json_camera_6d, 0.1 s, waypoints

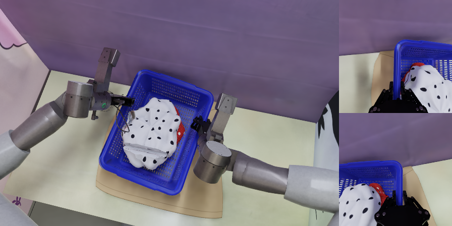R 109 24 973, 1 -36 93, 92 37 13, 18. L -132 -42 998, 39 -3 92, 90 21 -38, 18. Camera 1063, 0 -36 -93
{"right": {"position": [0.109, 0.024, 0.973], "rotation": [0.388, -0.856, -0.341, 0.922, 0.366, 0.130], "gripper": 0.018}, "left": {"position": [-0.132, -0.042, 0.998], "rotation": [0.178, -0.978, -0.107, 0.903, 0.206, -0.376], "gripper": 0.018}}

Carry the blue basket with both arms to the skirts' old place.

{"right": {"position": [0.150, 0.029, 0.970], "rotation": [0.377, -0.862, -0.340, 0.926, 0.360, 0.114], "gripper": 0.000}, "left": {"position": [-0.091, -0.033, 0.994], "rotation": [0.195, -0.973, -0.121, 0.894, 0.227, -0.387], "gripper": 0.000}}
